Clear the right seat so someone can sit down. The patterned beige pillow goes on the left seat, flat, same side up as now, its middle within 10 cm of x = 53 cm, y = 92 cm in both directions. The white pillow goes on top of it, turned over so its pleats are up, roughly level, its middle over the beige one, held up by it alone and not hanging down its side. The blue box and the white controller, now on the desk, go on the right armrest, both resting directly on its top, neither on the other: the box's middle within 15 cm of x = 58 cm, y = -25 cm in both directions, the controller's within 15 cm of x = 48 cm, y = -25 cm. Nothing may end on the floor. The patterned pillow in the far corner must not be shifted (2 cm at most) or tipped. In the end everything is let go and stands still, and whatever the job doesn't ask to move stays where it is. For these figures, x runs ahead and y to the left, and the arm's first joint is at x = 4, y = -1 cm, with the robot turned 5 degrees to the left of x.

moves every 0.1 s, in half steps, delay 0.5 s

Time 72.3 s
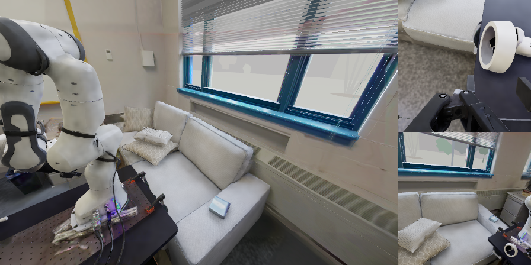C527 R338642391527578556579515441053e390493358

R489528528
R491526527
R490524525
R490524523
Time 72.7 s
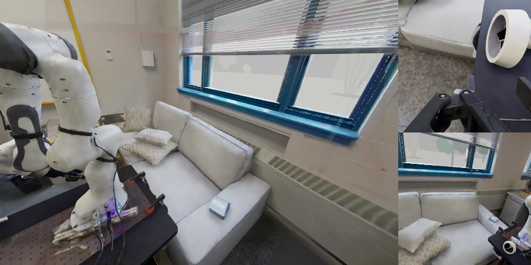C527 R340648393528576559580515441053e380495361

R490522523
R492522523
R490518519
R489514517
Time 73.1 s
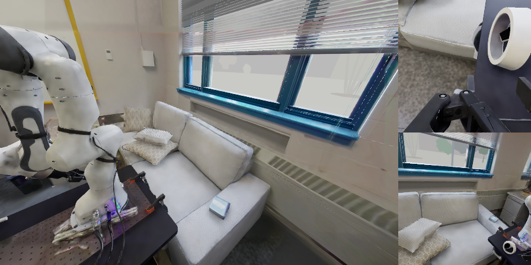C527 R341651395528576559580516441053e376496364

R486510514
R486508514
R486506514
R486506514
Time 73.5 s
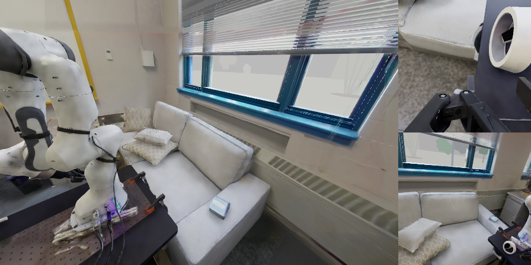C527 R341653397528576559580516441053e373497365

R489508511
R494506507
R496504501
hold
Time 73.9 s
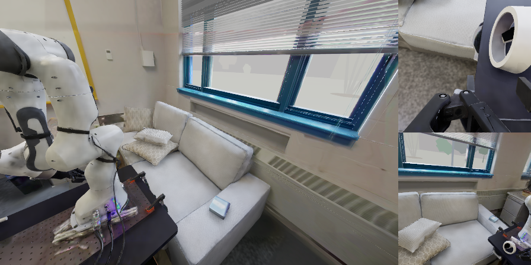C527 R341654397529576559579516441053e372497366

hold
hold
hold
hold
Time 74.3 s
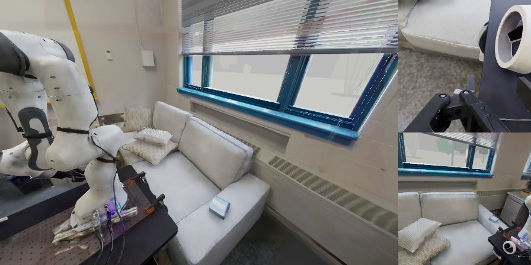C527 R340655399528576559579517441053e371497367

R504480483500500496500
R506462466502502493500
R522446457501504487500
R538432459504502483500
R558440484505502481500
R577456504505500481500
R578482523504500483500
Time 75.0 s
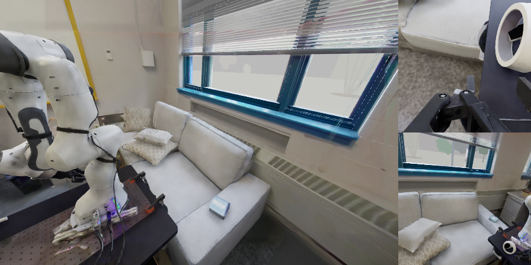C527 R340655398528576559578517440053e371498367

R570500531503500486500
R556510534503502490500
R539508528502500493500
R530514523
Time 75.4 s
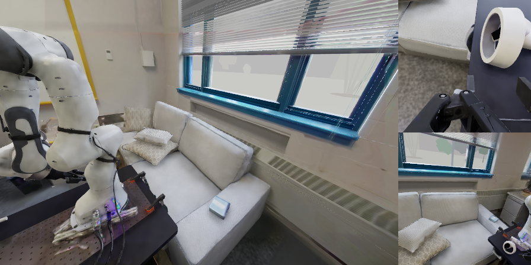C527 R342650393534574558578513438053e375496363

R524516517
R520518514
R520520512
R520520512
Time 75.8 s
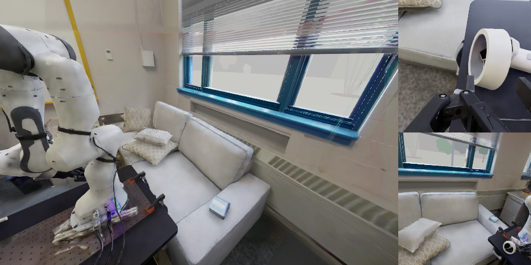C527 R350650397537571559578510439053e377495363

R519518510
R519518510
R516514507
R512510504
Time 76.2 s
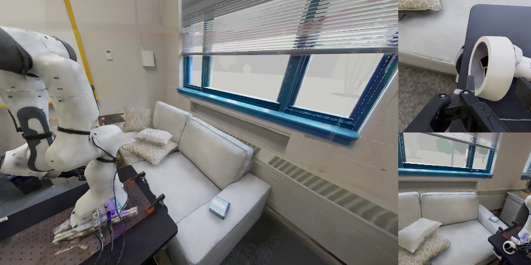C527 R352652400538571560579509439053e375496365

R510506503
R507504502
R507502502
R506502500
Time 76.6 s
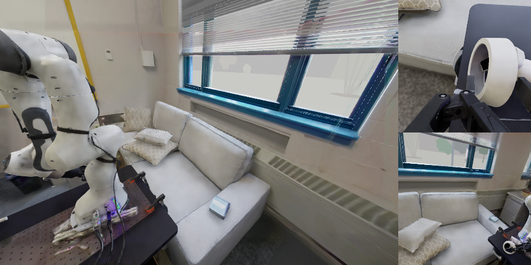C527 R354654401538571560579509439053e373497367

R504500500
R504500500
hold
hold
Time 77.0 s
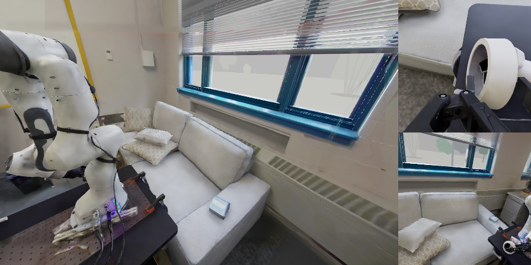C527 R355655402538571560579509439053e372497368

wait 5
R500498500500500500460
R500498500500500500460
R500498500500500500460
R500498500500500500460
R502500499500500500465
